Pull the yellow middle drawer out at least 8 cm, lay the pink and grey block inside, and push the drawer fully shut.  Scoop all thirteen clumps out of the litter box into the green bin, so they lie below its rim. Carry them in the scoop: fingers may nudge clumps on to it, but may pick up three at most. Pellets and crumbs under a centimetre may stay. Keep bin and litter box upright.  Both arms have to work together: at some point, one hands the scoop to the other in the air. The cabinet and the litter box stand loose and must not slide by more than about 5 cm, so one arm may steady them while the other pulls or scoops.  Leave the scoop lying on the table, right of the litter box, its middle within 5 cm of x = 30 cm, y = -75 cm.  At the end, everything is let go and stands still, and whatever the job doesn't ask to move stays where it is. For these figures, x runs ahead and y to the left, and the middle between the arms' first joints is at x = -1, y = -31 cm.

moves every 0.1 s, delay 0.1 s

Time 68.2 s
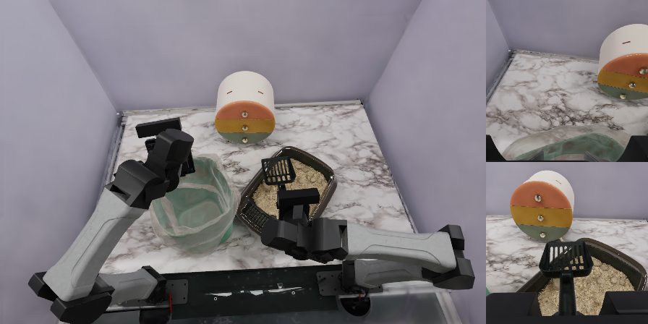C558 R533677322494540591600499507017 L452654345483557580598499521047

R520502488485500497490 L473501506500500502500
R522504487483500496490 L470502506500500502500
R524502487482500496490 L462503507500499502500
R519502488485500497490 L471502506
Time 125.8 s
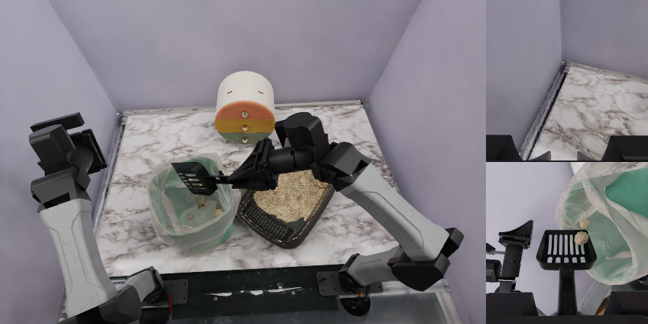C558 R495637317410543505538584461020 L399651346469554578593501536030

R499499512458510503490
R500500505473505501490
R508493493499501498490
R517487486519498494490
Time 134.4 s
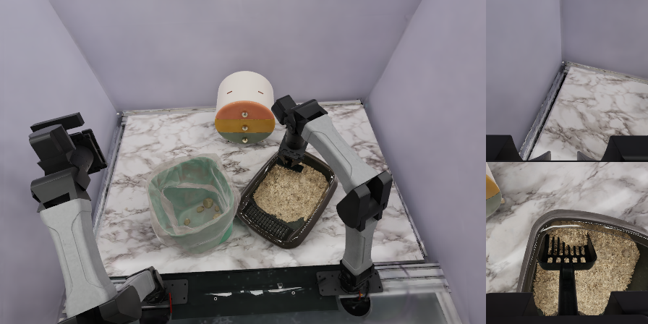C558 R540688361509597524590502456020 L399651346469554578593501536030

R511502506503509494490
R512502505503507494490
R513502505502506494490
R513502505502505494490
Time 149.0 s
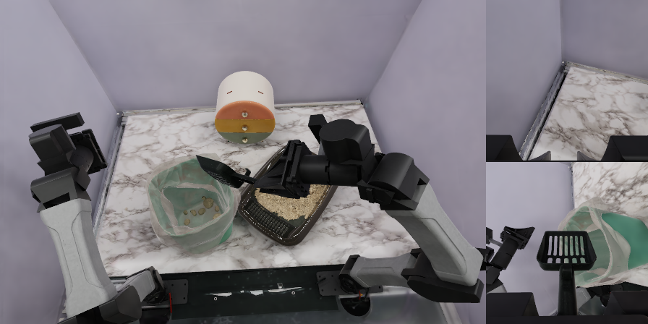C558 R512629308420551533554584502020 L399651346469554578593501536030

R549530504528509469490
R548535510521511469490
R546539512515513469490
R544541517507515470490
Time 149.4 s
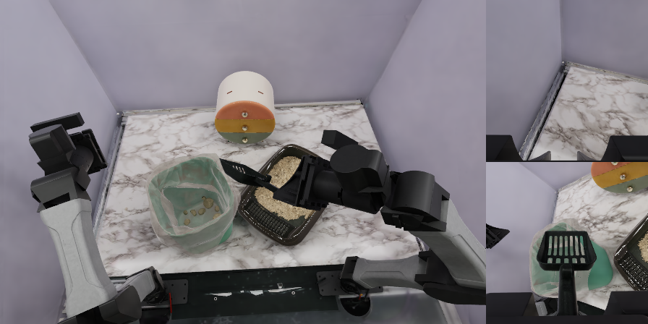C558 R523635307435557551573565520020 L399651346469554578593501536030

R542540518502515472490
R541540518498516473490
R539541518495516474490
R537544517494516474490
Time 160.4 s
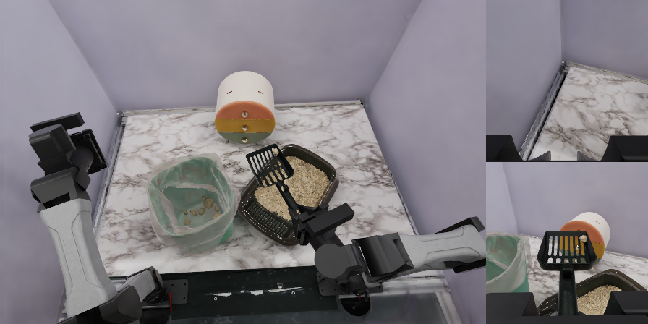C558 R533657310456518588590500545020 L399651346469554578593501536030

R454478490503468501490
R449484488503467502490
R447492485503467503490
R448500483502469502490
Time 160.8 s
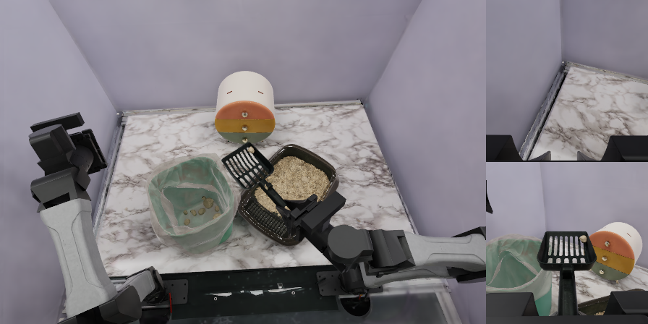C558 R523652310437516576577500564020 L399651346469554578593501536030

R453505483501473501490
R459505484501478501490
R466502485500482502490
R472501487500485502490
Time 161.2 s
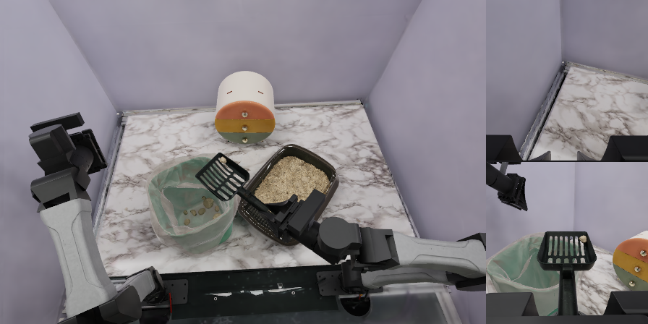C558 R513654307423516562563498578020 L399651346469554578593501536030

R476501490500488502490
R479502492500489501490
R481503492500490501490
R482504493500491501490
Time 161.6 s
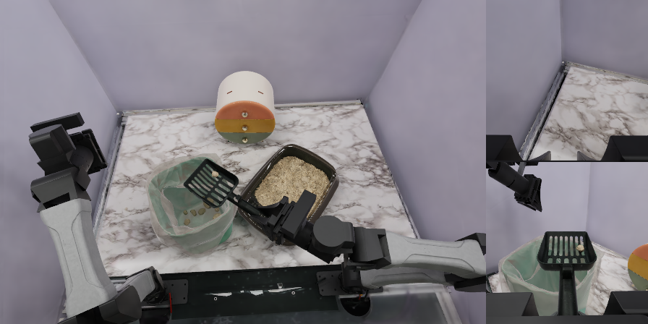C558 R508655305418515556556499583020 L399651346469554578593501536030

R483504493500491501490
R484503494500492501490
R487502495500494501490
R490501495500495501490
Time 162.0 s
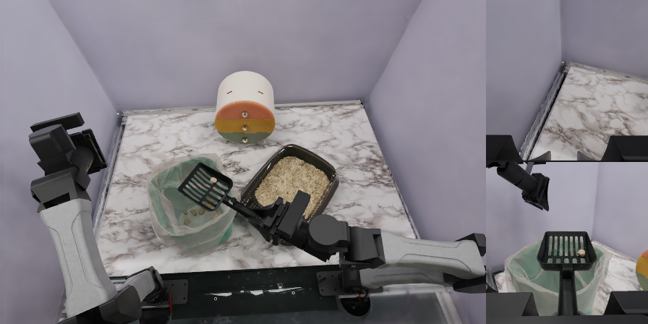C558 R505656305416515552552499585020 L399651346469554578593501536030

R492501495500496500490
R492501495499496500490
R492501495499496500490
R493500496499496500490
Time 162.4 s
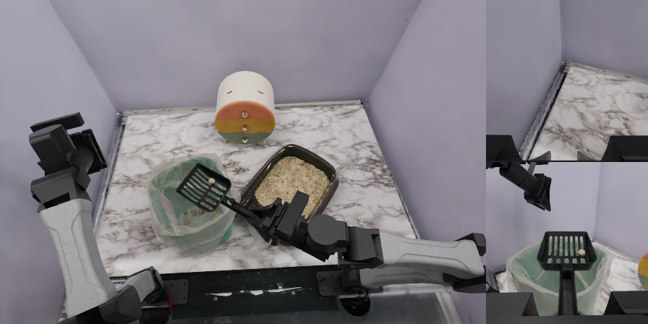C558 R504656304415515551551499586020 L399651346469554578593501536030

R496498497
R498497498
R499496500
R500496501
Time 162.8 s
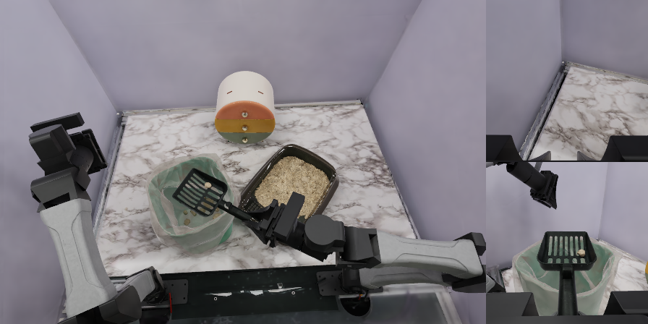C558 R503657303414516548548499588020 L399651346469554578593501536030

R500497501
R500497501
R500497501
R500497501
R501497501
R500497500
R500497500
R500498500
hold
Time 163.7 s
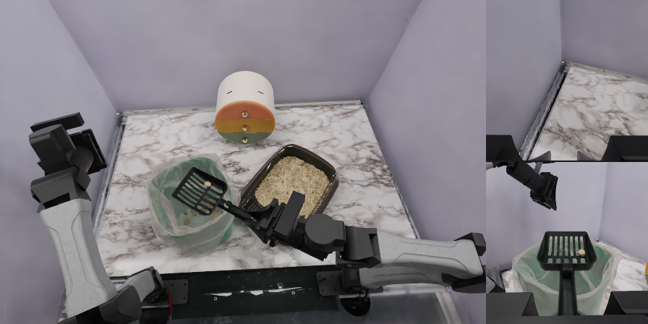C558 R503656303414515548548499588020 L399651346469554578593501536030

hold
hold
R499493499486499502490
R497485498471498504490
R497479499459497506490
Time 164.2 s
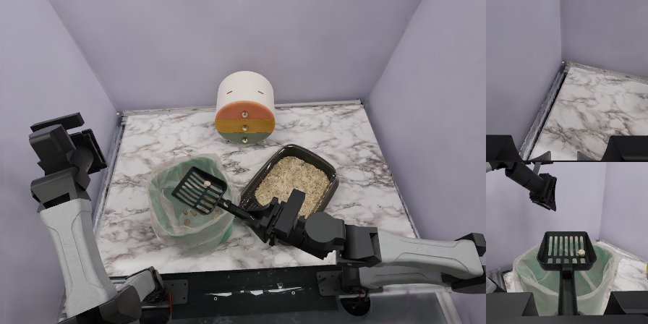C558 R502654304414516548549505587020 L399651346469554578593501536030

R497484495452495505490
R497496491448493503490
R496506487445492501490
R495509486443493501490
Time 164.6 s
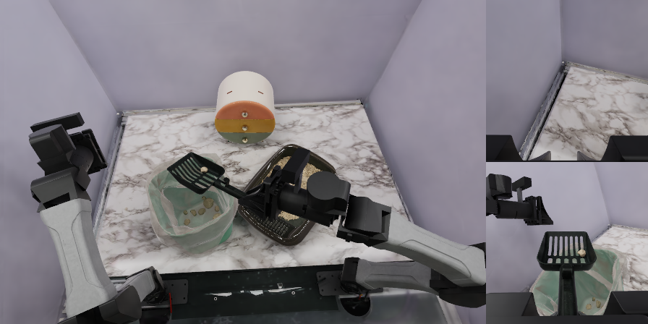C558 R501642310412523541547544577020 L399651346469554578593501536030

R496506486443495502490
R496501488443499503490
R496497490444501504490
R496495493444504504490
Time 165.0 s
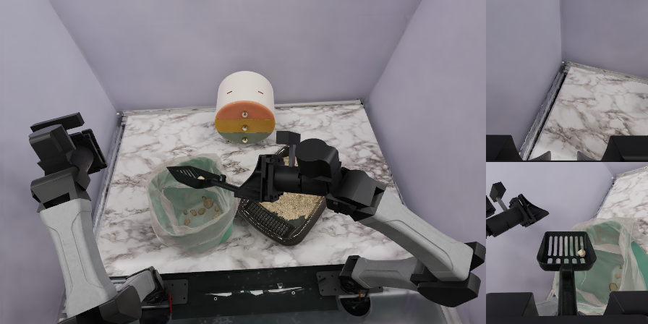C558 R498641312410536525544578545020 L399651346469554578593501536030

R496494497444507504490
R496495501444509503490
R496495503444510503490
R496496507444511503490
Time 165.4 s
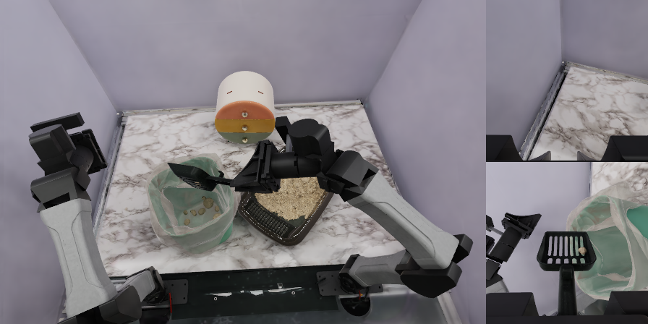C558 R496638315410541514541591498020 L399651346469554578593501536030

R496497509444512503490
R497499512445512503490
R498501514445513503490
R499501508459508501490
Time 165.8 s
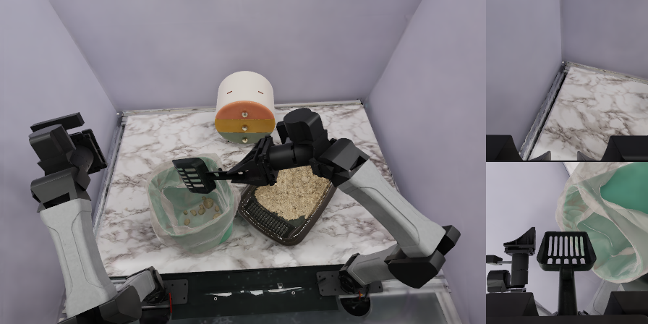C558 R495636320410543505534579449020 L399651346469554578593501536030

R499502501473504500490
R500502496485501500490
R501502494490500499490
R501503495493499499490
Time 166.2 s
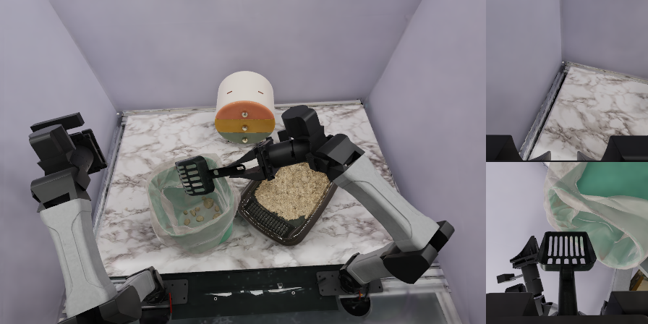C558 R494636322410543501530564429020 L399651346469554578593501536030

R502503495495499499490
R501503496496499499490
R501503497
R501503498
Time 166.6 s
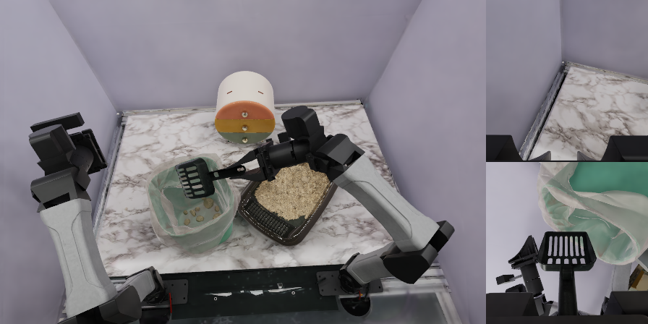C558 R494636321410543498530561426020 L399651346469554578593501536030

R500502499
hold
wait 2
R505496496509499498490
R509491492517499497490
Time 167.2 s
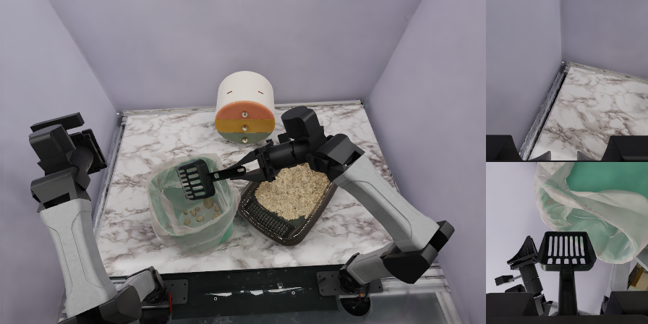C558 R494636320410543498531560426020 L399651346469554578593501536030

R513486489525499496490
R517481488530499496490
R519479486533498495490
R519482487533499494490
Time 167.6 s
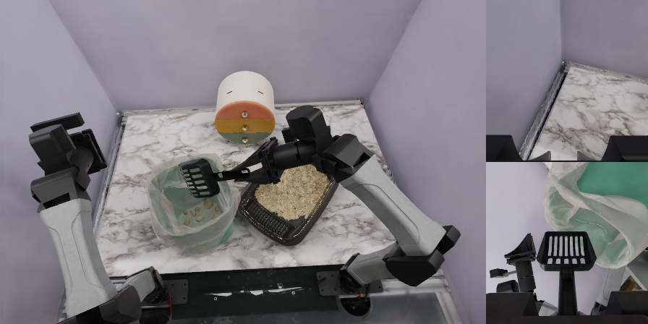C558 R497634318411546504534571438020 L399651346469554578593501536030

R519489490532499492490
R519495492531500490490
R520498494530501488490
R521499495530501487490
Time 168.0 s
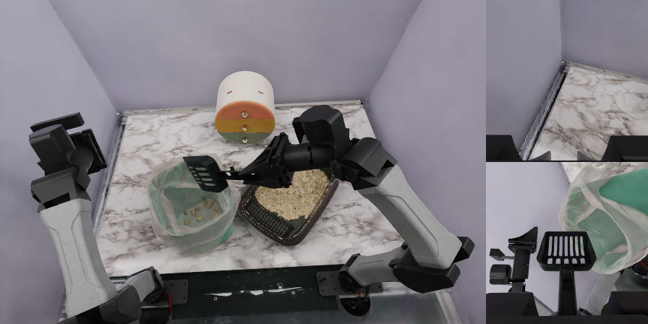C558 R502629314413547514539584462020 L399651346469554578593501536030

R523501496530502486490
R524503498530502485490
R525506499529503483490
R525507501528504482490
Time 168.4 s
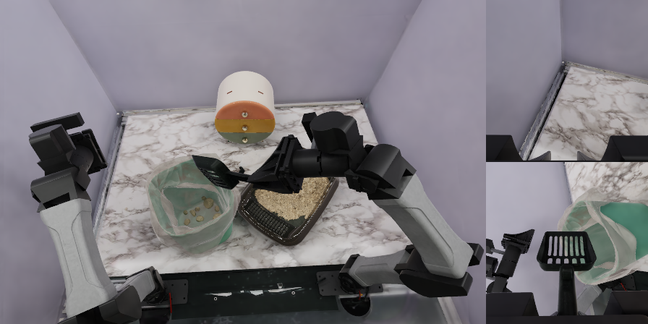C558 R508629311418552526549586485020 L399651346469554578593501536030

R526509503527504481490
R528511504527505481490
R532512507526505481490
R534513508526506481490
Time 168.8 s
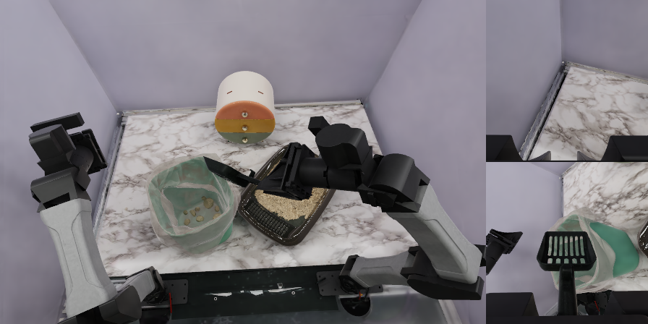C558 R513631309426556539562578505020 L399651346469554578593501536030

R537517511524507481490
R537521513522507480490
R541523517519507480490
R544522519517508480490
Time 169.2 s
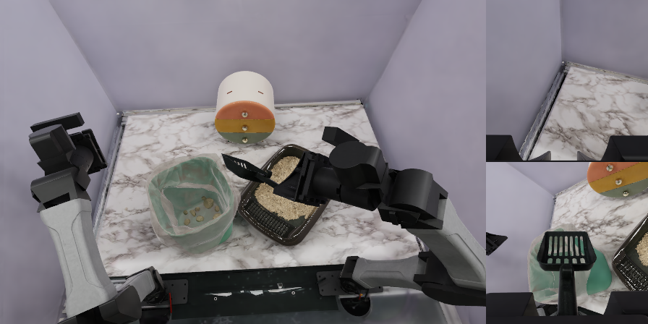C558 R523635310436556553573566519020 L399651346469554578593501536030

R547521520514508482490
R549519520511508483490
R542516518509506486490
R540516516507505486490
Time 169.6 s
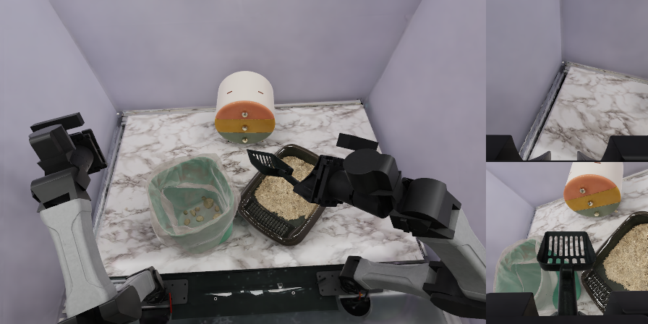C558 R536640315448557564583553520020 L399651346469554578593501536030

R539518515506504486490
R535517512505502487490
R535517511504501487490
R535516511504500487490
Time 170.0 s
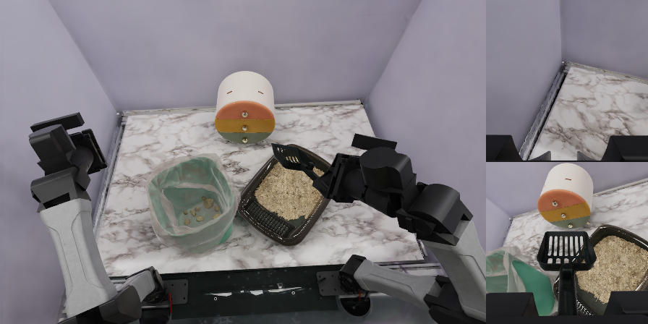C558 R549645320461559571589542515020 L399651346469554578593501536030

R532515511504500488490
R532516511505499488490
R531516513505499488490
R529513514506499489490
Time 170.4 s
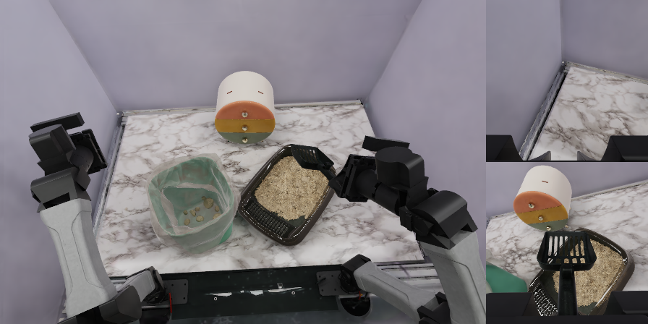C558 R561651323472562573594532509020 L399651346469554578593501536030

R529512516506498489490
R531512518507498489490
R530511517507498489490
R530511518507497488490
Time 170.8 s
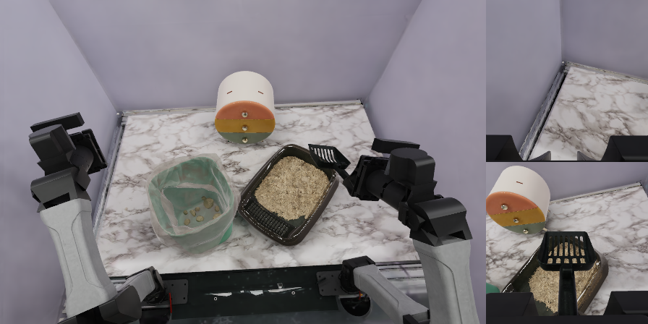C558 R572656327482563576597523504020 L399651346469554578593501536030

R530511519508497487490
R530510519508498488490
R531514519507499488490
R533515519507499488490
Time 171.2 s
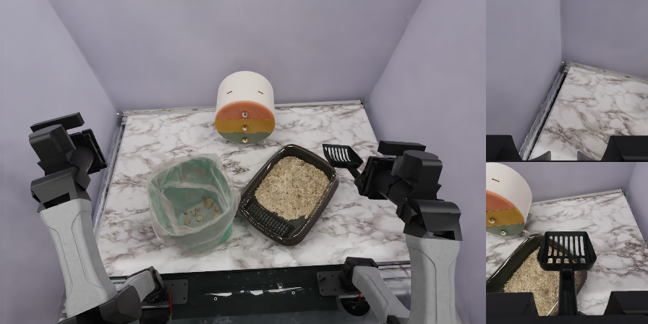C558 R582662330490562578599514501020 L399651346469554578593501536030

R531514518507499489490
R530518517507499489490
R529520516507500490490
R527520514507500490490
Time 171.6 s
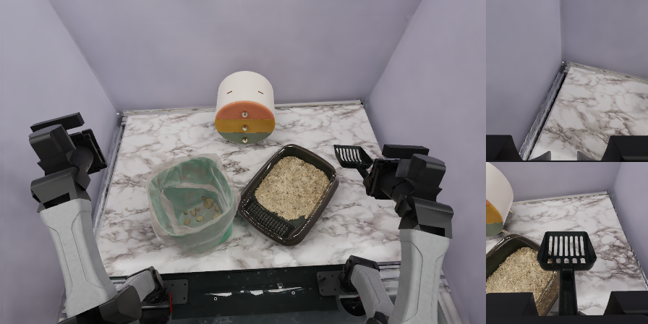C558 R592670334497561579600508498020 L399651346469554578593501536030

R526523512506501491490
R525525512507501492490
R524526510506502493490
R523529509506502494490
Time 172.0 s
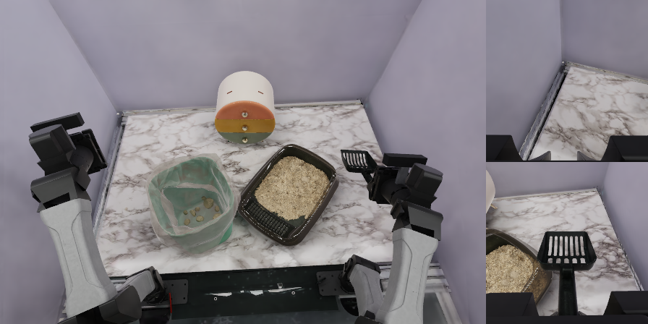C558 R599681335502561580600504494020 L399651346469554578593501536030

R522529508506502494490
R522531507506502494490
R517518507505501494490
R517518508505501494490
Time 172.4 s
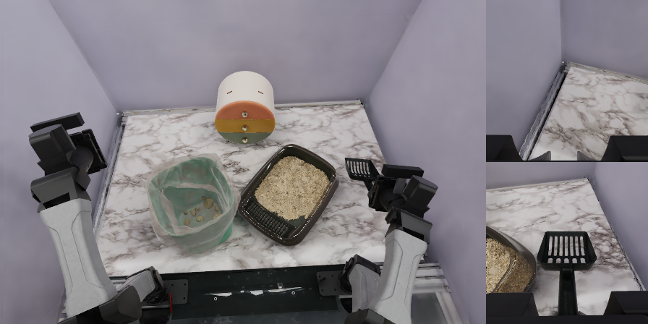C558 R604694335506561579599503490020 L399651346469554578593501536030

R518521509506501494490
R520529507505503495490
R515533504503502496490
R512529506504500495490
